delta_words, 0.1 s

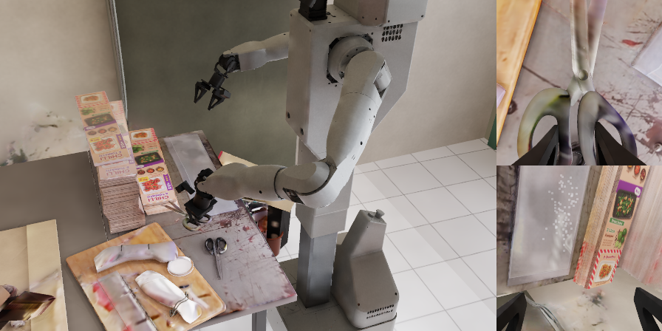R -195 1117 2104, -51 77 -39, -61 -64 -46, 89. L -186 1235 1478, -29 93 22, 60 0 80, 31. Base. Head 3 57. Camera 1321, 0 56 83, 100 0 0

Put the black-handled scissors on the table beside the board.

R right 0 tipaway 0 L left 9 down 22 near 4 tipleft 1 close 30 B500500500
